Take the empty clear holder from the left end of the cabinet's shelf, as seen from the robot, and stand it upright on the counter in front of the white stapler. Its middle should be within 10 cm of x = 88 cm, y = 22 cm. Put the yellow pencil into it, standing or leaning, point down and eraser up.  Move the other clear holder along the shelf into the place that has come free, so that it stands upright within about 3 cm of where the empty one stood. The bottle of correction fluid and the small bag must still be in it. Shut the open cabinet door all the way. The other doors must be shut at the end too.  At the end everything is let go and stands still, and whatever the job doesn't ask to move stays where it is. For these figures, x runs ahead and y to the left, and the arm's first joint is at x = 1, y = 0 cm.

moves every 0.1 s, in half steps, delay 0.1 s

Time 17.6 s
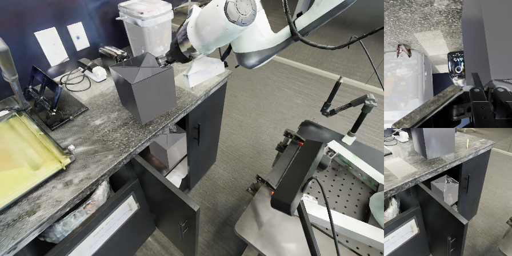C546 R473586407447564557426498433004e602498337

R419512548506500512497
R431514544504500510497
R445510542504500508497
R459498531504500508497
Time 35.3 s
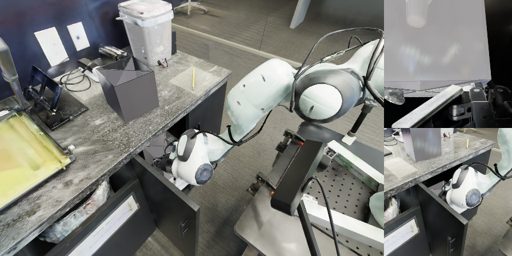C546 R458691385444559557429500430009e571569345

R498496502
R496496502
R496496502
R496496502
R496496502
R496496502
R496498500
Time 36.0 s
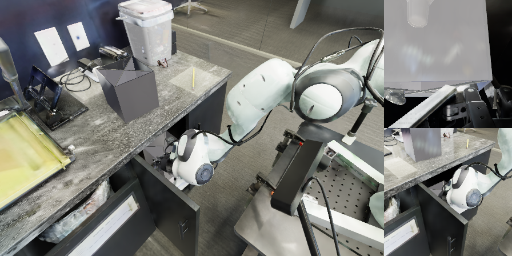C546 R458691385444559558429500430013e571568345

R504484494
R510470488
R518458485
R528450485
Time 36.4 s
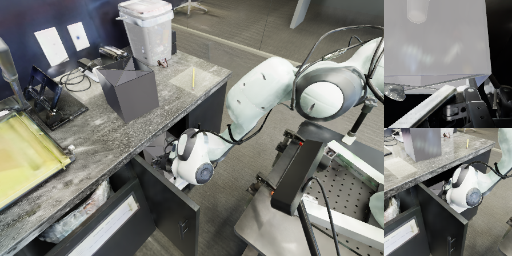C546 R458689385443559558429500430013e571566346

R548458509
R569472530
R569486538
R577494548
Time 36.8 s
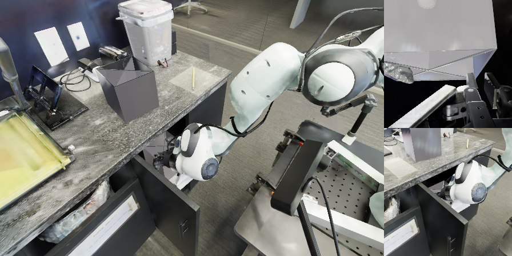C546 R462683386443558557429500430013e572558348

R578496550
R563496540
R565496542
R561494540
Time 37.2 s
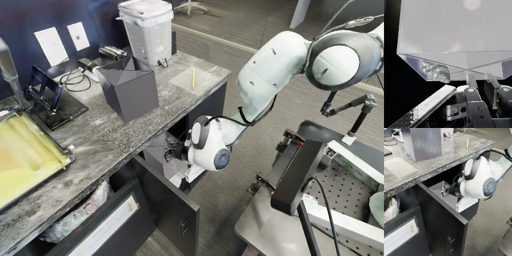C546 R472683395443559558429500430013e576553353

R559494538
R543494525e529480531
R537494519e529484531
R530496515
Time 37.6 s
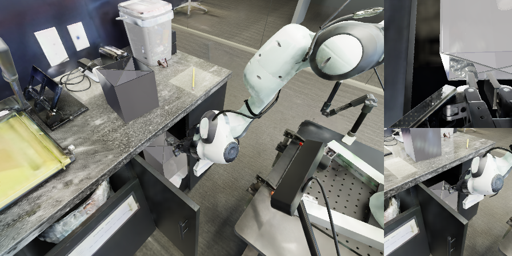C546 R480683401443559558429500430013e579550357

R528496515
R526496513
R520494511
R516494508e521494521
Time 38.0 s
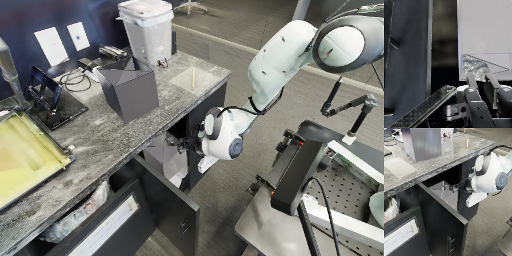C546 R484683404444559557429500430013e583549360

R514494508e523496521
R516496508
R518498509
R512498506
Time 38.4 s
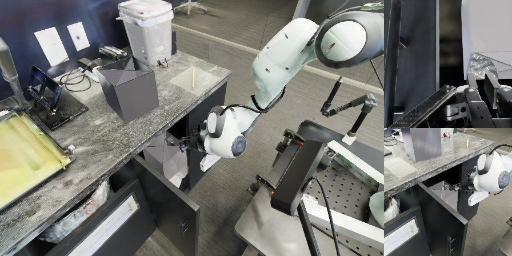C546 R486682406443559557428499430013e585549362

R506496502
R500496498
R500496496
R500496496
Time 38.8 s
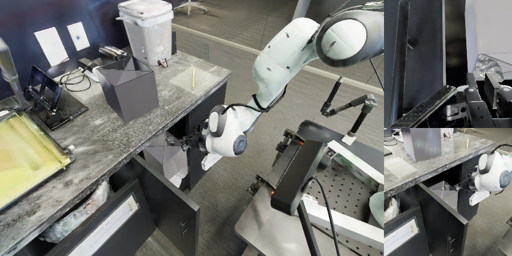C546 R487682406444559557428499430013e586549363

R500496498
hold
hold
hold
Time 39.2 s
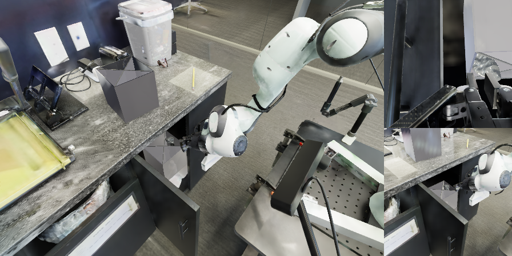C546 R487682406443559557429499430013e586548363

hold
hold
hold
hold
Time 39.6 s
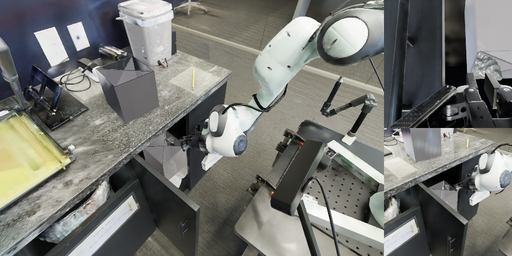C546 R487682406443559557429500430013e586548363

hold
R498506504
R496512506
R496512508
R494518510
R492522514
R490524514
R488528516500502500500
R486532516e498546508
R486532516e498544506
R484534516
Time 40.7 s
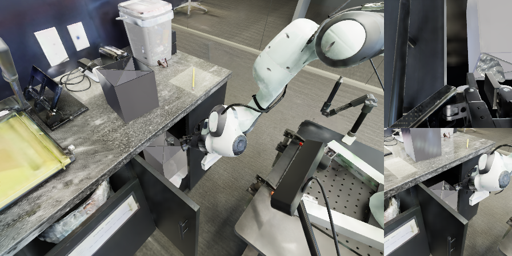C546 R487683407444559558428500430013e586550364

R484534516
R482532513
R482532513
R482532511
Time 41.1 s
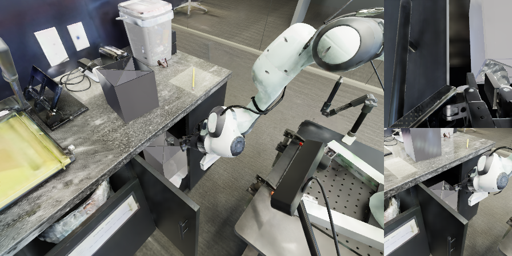C546 R486685409444559559428501431013e586553364

R482532511
R482532509
R480534509
R482532507
